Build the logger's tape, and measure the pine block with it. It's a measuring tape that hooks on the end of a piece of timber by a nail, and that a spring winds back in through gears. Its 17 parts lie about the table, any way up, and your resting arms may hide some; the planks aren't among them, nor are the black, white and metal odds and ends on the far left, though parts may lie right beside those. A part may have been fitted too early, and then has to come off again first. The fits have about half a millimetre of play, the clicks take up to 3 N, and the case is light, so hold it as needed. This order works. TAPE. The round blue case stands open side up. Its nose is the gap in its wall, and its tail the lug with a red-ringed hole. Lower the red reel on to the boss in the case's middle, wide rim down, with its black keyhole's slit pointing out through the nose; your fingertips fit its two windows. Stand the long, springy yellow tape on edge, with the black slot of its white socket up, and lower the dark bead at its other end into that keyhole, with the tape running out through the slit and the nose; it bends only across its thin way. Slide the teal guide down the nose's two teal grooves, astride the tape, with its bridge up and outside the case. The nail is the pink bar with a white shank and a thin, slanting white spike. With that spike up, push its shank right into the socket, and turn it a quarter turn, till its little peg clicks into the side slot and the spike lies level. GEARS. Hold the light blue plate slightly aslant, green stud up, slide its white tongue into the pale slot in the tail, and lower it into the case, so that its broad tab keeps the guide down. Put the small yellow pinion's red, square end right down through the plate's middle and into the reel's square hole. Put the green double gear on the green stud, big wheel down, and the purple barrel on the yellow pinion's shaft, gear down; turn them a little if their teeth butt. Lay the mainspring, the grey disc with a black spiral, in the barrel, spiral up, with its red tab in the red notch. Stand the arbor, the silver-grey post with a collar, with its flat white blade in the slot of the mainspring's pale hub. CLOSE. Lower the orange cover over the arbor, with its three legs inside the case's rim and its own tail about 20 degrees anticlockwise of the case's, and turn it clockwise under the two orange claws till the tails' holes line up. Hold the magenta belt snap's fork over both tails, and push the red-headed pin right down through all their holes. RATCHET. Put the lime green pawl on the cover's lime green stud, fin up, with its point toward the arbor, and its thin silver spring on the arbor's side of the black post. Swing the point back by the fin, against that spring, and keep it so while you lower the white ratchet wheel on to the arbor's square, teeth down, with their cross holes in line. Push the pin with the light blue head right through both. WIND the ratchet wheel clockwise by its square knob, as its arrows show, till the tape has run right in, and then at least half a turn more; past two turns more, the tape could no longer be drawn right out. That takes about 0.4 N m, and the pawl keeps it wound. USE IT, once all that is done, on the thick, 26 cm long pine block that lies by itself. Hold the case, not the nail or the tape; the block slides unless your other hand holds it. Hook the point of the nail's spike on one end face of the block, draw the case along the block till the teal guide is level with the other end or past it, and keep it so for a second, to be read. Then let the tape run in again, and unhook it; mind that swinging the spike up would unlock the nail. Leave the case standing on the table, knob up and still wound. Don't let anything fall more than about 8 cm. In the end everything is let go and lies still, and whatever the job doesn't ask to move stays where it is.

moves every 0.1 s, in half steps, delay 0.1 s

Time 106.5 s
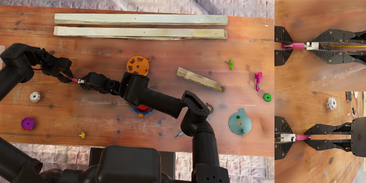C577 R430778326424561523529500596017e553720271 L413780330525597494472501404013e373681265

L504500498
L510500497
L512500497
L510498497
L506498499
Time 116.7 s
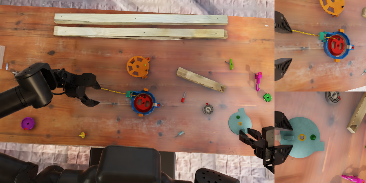C577 R629777264489587548598500522028e617646192 L455754302542591498493501400059e366674253

R498502500500500500477
R500502500500500500492
R500502500500500500492
R498502500500500500492
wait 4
R498482500
R498464500
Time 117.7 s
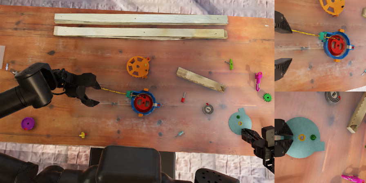C577 R629777264490587548598500522009e617646192 L455754302542591498493501400059e366674253

R463454513502488502492
R424456525504478502492
R389466534506468503492
R375478539508464503492
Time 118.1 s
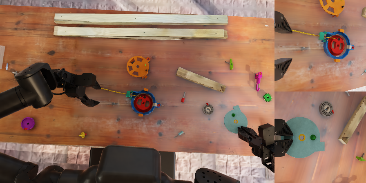C577 R618770267484586548595500532009e615641191 L455754302542591498493501400059e366674253

R369484540508464503492
R365486540506462505492
R365488540506462505492
R365488540506462505492
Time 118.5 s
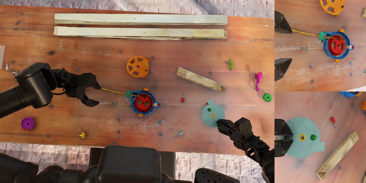C577 R592767275469583546583500556009e616643194 L455754302542591498493501400059e366674253

R363488540506462505492
R363486540507462507492
R363486540507462507492e525556554
R363484540507460507492e525568560
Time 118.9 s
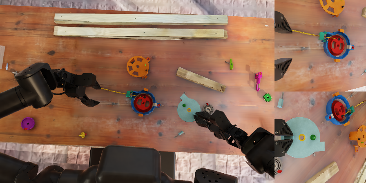C577 R566765283455581539565500576009e621652201 L455754302542591498493501400059e366674253

R361486538507460507492
R363486540507462509492
R361488540505462510492
R365490544505462510492
